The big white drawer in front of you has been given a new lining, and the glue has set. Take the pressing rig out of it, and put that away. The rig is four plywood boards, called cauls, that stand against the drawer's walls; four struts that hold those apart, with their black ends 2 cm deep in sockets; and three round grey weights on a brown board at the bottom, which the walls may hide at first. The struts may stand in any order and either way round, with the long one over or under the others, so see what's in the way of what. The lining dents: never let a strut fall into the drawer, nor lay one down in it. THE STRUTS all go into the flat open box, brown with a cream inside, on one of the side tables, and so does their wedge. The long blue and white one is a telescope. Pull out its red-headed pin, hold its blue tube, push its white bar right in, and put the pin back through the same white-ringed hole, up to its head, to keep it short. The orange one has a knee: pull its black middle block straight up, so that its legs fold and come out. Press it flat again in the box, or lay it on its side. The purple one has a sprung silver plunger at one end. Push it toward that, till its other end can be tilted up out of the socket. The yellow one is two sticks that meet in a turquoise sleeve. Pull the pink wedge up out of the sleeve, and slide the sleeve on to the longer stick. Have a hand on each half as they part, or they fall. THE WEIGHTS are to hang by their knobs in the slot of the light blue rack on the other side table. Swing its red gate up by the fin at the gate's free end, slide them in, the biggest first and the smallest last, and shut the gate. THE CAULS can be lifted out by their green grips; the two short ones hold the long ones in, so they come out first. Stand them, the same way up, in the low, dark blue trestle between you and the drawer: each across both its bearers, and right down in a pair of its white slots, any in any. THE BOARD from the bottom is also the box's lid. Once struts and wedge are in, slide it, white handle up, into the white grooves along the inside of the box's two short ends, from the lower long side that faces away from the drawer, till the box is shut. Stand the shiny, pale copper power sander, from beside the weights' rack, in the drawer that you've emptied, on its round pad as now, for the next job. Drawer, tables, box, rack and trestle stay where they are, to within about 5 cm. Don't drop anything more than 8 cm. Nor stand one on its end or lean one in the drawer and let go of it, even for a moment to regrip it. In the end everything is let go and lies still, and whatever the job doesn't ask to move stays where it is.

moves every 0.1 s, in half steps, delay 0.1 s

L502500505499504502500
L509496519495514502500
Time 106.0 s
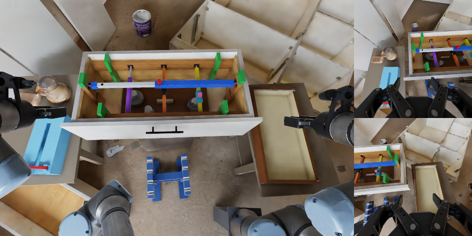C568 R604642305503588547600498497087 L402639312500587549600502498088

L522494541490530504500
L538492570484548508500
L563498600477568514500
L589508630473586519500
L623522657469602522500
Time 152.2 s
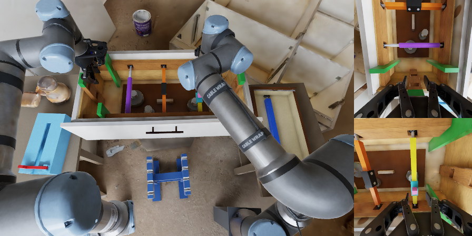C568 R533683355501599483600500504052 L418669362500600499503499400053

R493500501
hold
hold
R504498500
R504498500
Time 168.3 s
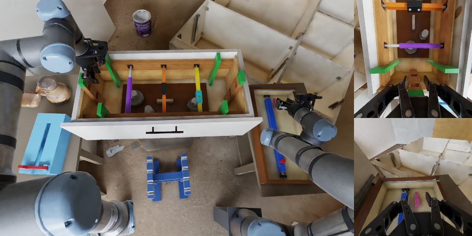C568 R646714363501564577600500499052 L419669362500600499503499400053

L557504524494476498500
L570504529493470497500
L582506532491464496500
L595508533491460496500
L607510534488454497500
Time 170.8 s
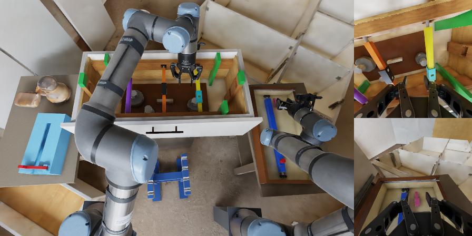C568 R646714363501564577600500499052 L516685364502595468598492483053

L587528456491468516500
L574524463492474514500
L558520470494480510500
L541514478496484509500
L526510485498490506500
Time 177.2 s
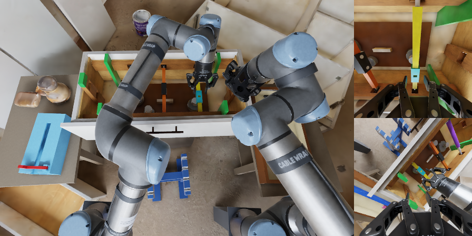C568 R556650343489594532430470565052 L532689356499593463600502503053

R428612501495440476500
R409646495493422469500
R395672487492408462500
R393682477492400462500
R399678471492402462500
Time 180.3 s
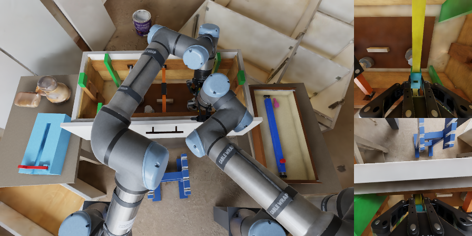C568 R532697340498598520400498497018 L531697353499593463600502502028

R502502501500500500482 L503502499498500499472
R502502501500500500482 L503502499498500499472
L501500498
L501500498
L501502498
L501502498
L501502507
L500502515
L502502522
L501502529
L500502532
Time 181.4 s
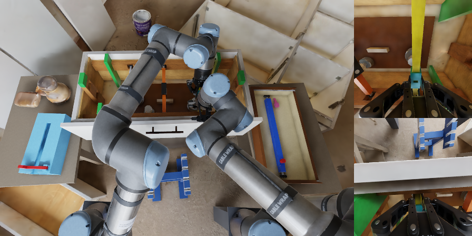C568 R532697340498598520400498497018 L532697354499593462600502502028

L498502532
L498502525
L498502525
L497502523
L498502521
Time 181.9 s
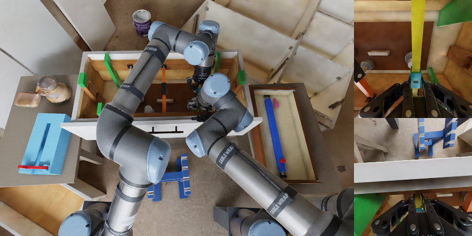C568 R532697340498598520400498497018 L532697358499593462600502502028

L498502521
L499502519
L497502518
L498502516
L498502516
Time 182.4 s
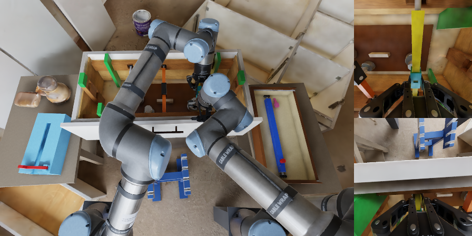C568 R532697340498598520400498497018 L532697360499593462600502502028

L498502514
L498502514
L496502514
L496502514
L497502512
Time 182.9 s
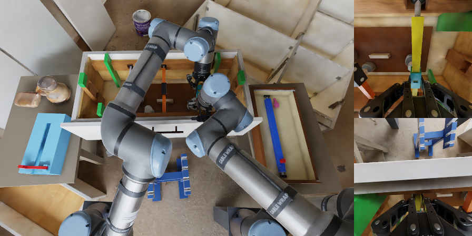C568 R532697340498598520400498497018 L532697361499593463600502502028

L497502512
L497502512
L497502512
L496502514
L497502512
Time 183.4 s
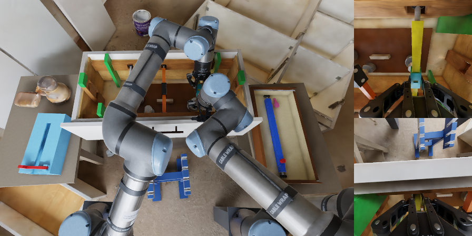C568 R532697340498598520400498497018 L532697363499593463600502502028

L498502510
L497502507
L497502507
L498502506
L498502506
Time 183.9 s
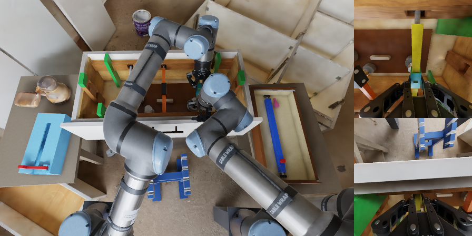C568 R532697340498598520400498497018 L532697363499593463600502502028

L498502506
L497502503
hold
hold
hold
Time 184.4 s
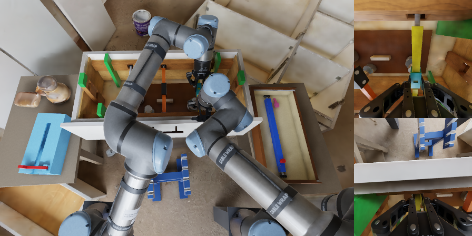C568 R532697340498598520400498497018 L532697364500593463600501502028

hold
hold
hold
hold
L503496499
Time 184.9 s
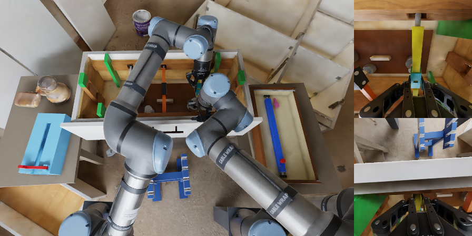C568 R532697340498598520400498497018 L531698364499593462600502502028

L503496499
L501496503
L502498505
L501498507
L501502507
L501506509
L501506509
L501506509
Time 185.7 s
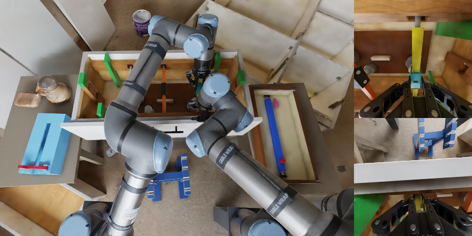C568 R532697340498598520400498497018 L532696365500593463600501502028

L500506511
L498506510
L499508513
L499508513
L498508514
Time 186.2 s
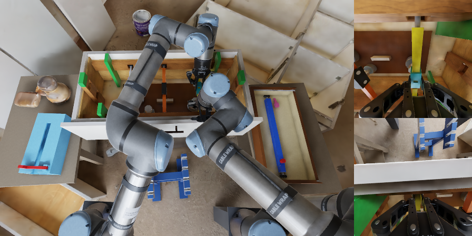C568 R532697340498598520400498497018 L532696365499593462600502502028

L498506514
L496506514
L496506514
L495506511
L495506511
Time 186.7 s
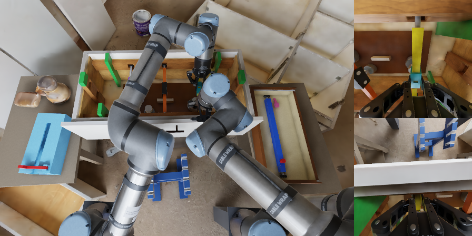C568 R532697340498598520400499497018 L532696366499592462600502502028

L495506511
L495506511
L495506511
L495506511
L495506511
L495506511
L495506511
L495506511
L495508511
L495508511
L484506508502510501490
L472504504500520500490
L461502501500528500490
L456498497500534500490
R500500511 L462496497500526500490
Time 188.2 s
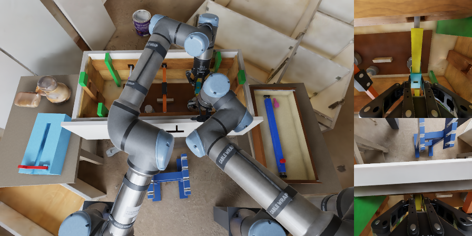C568 R532697340498598520400498497018 L530697366497592462600502495028

R500500522 L475498498500518500490
R500500532 L485500500500510500490
R500500537 L492500503
R502502538 L495500502
R501502533
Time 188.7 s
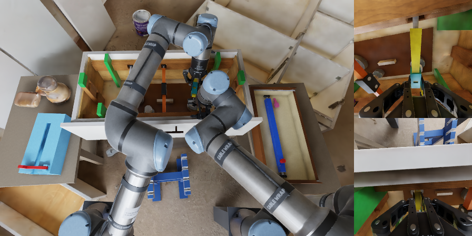C568 R532697343498598520400498497018 L526696365493592462599502486028

R503496525
R502490516
R502484510
R502482505
R503482503
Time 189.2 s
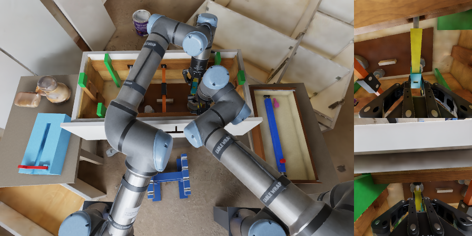C568 R532696346498598520400498497018 L526696365493592462599502486028

R504482502
R502484501
R502486501
R502486501
R502488501
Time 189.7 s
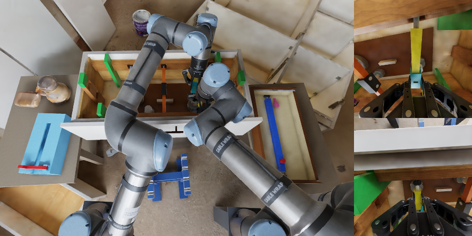C568 R532694347498598520400498497018 L526696365493592462599502486028

R502488501
R502488501
R502490501
R502490501
R502490501
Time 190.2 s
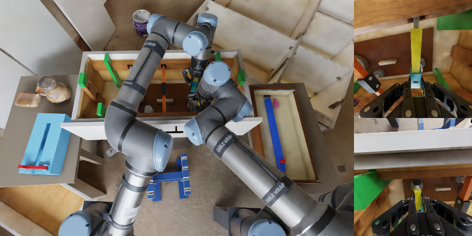C568 R532692347498598520400498497018 L526696365493592462599502486028

R502490501
R504490500
R504490500
R504490500
R502490501
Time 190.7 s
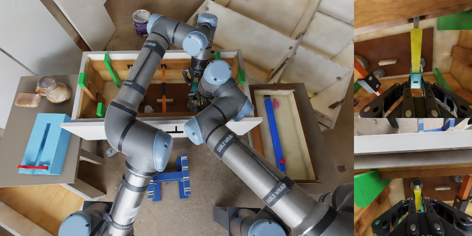C568 R532691347498598520400498497018 L526696365493592462599502486028

R502490501
R502492501
R502494501
R502496501
hold
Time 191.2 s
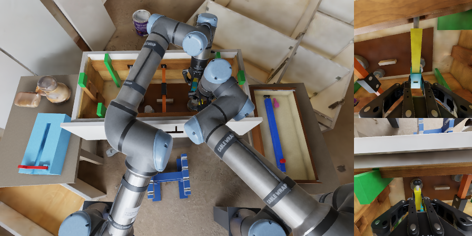C568 R532690347498598520400498497018 L526696365493592462599502486028

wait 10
R506494500500506500490
R520478504499518502490
R544452508496536505490
R573420511493558506490
R602390510492578508490
R627364503490596509490
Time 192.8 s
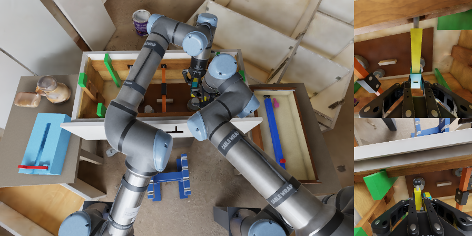C568 R537684348499598519401497510018 L526696365493592462599502486028

R648344492490610509490
R663332479490618509490
R666330465490620509490
R663336453491616507490
R648350445491606505490
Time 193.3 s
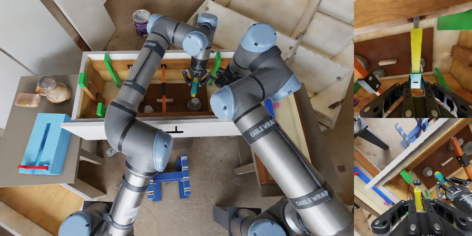C568 R556664348503599513418495557018 L526696365493592462599502486028

R626374446492590503490
R595406455495568502490
R561438467497544501490
R534464480497526501490
R518480488499514502490
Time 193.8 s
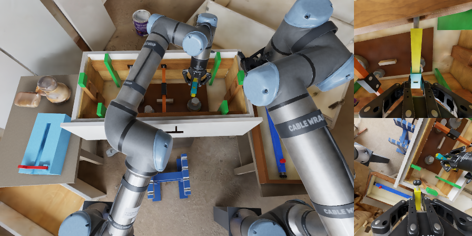C568 R576645340506600507454497589018 L526696365493592462599502486028

R509490495500508500490
R503496497
hold
hold
hold
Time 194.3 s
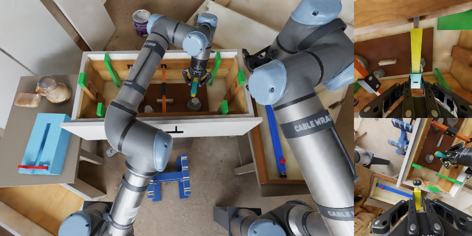C568 R577643339506600507459497591018 L526696365493592462599502486028

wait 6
R504504502500502500490
R512514507499510502490
R524530514497522501490
R543552522497538501490
R559574529495556502490
R579596535495570502490
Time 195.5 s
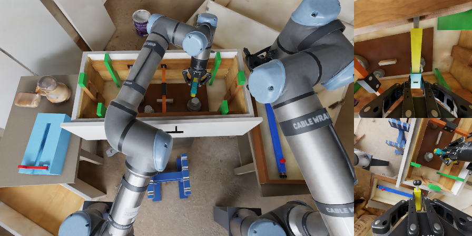C568 R580646340507600506466497594018 L526696365493592462599502486028

R595616537495586502490
R613634536494598500490
R629648529494608500490
R642660522492616499490
R653670511492622499490
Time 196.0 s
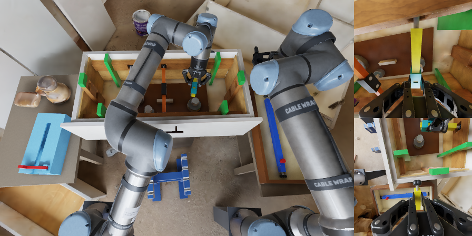C568 R594663346507600500510499600018 L526696365493592462599502486028

R660676499491626496490
R663680487491628496490
R665678473492628494490
R661674463490626494490
R653666451490620494490
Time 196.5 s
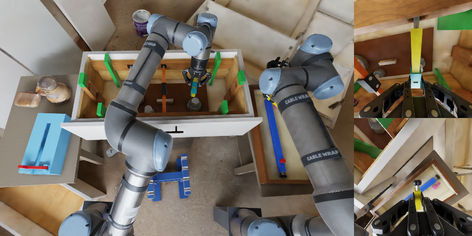C568 R615686346506599492563502578018 L526696365493592462599502486028

R642656444490614492490
R629644439490604492490
R612628438492594492490 L502504501
R595610442492580494490
R575588449493564495490
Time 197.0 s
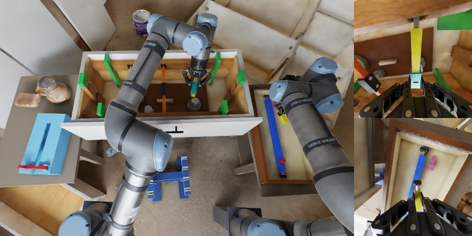C568 R638711338503599484597501525018 L526696365493592462599502486028

R555564460495548496490
R535542473496530498490
R521526485498518499490
R512514492498510499490
R506508496
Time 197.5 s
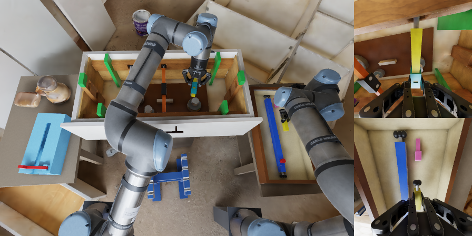C568 R646720333500598481600500502018 L526696365493592462599502486028

R503504497
R503504497
R503502497
hold
hold
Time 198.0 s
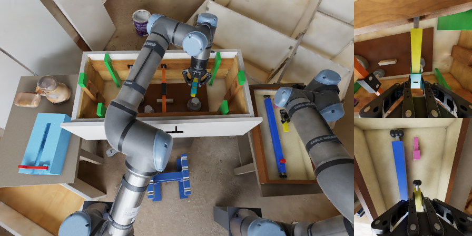C568 R646721332500598481600500500018 L526696365493592462599502486028

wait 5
R497512501
R498524499
R498536499
R498542499
R498542499
R498534499
